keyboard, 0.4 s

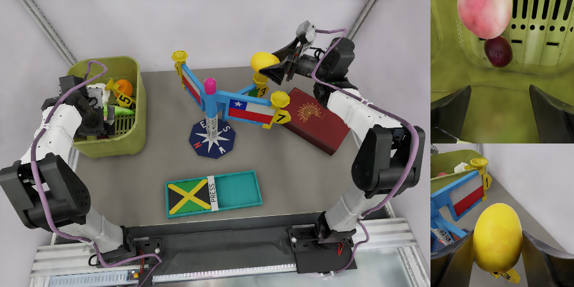R 157 520 542, -91 -1 42, 42 -1 91, 59. L -413 688 382, -24 91 34, 97 19 15, 81. Camera 816, -1 89 45, 100 1 0

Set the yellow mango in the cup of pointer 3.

R> a2 f4 x41
